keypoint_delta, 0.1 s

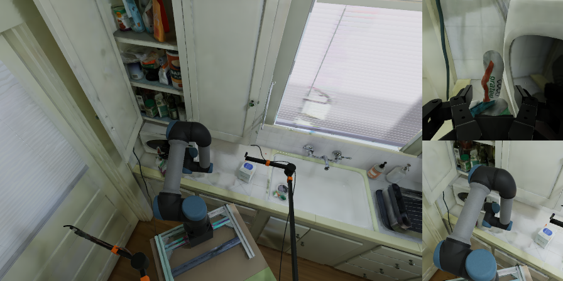R -382 1278 1000, -90 34 29, 31 1 95, 59. Camera 1433, 0 75 66, 100 0 0

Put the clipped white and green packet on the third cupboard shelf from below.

R494503500501500505498500496
